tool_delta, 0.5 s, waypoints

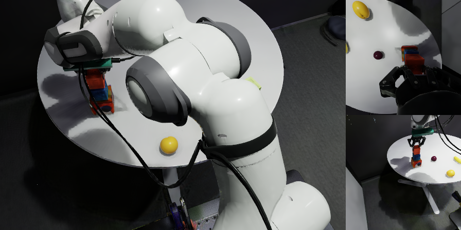R -255 857 700, -1 100 0, -99 -1 -10, 45. Camera 1025, 0 84 54, 100 0 0

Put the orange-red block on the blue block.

R503500501501501499460
